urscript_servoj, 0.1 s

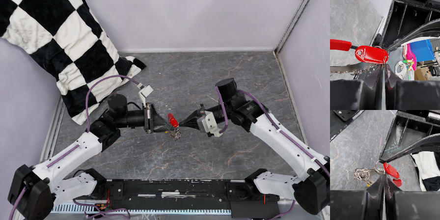R joints 32 69 58 -34 -67 -81, 176 -27 257, -25 93 -27, 71 36 60, 1. L joints -35 61 38 10 45 -47, 171 15 253, 15 -98 -15, -54 -21 82, 2. Camera -164 9 963, 49 3 -87, 1 -100 -3
servoj([0.5536, 1.2082, 1.0195, -0.5872, -1.1623, -1.4081]) # right
rq_move(251) # right
servoj([-0.6116, 1.0658, 0.6669, 0.1809, 0.7864, -0.8143]) # left
rq_move(250) # left

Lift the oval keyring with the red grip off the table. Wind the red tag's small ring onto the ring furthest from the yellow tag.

servoj([0.5549, 1.2432, 1.0662, -0.6785, -1.1606, -1.4769]) # right
rq_move(255) # right
servoj([-0.6037, 1.0845, 0.7224, 0.0869, 0.8125, -0.7114]) # left
rq_move(255) # left
